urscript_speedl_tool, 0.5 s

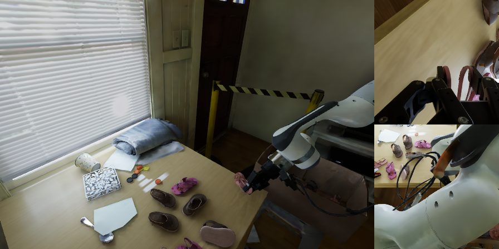R 298 681 554, -67 71 -24, -67 -71 -22, 39. Camera 754, 2 52 85, 100 -3 0

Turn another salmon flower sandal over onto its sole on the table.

speedl(in_tool([0.001, -0.027, 0.027, 0.00, 0.00, 0.00]), a=5)
rq_move(255)
